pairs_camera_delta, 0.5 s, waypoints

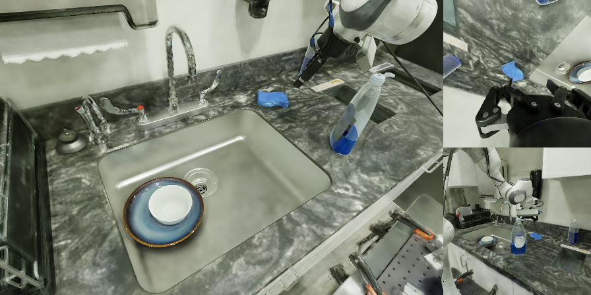R 240 -207 712, -37 48 79, -51 61 -61, 88. Camera 479, 7 -71 -70

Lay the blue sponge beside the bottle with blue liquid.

position x=-14 y=-24 z=+74 rotation rx=+0.2 ry=-18.8 rz=-20.2 grip=-1
